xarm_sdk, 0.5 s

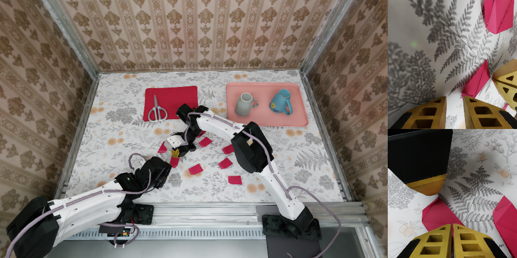R 243 149 26, -52 54 -66, 71 71 2, 0. L 180 174 16, 57 -29 -77, 68 -36 64, 14. Camera -93 20 851, 49 6 -87, 8 -100 -2
right.set_servo_cartesian([242.6, 149.3, 25.6, 178.4, -48.8, 136.2])
right.set_gripper_position(0)
left.set_servo_cartesian([179.6, 173.8, 16.0, 140.4, -0.3, 62.3])
left.set_gripper_position(132)

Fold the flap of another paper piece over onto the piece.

right.set_servo_cartesian([240.9, 148.3, 11.4, 181.6, -48.5, 133.8])
left.set_servo_cartesian([190.3, 164.7, 25.7, 138.6, 0.0, 62.1])
left.set_gripper_position(136)
